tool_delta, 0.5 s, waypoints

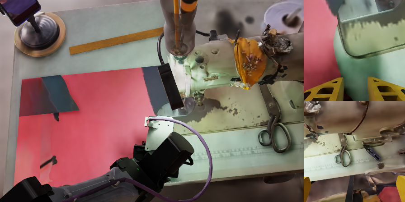R 289 565 261, 2 89 45, 100 1 -5, 93. L -38 848 248, 9 80 60, 99 0 -15, 22. Camera 863, -6 91 40, 100 7 0

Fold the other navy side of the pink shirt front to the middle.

R500500500 L498500500500498501478
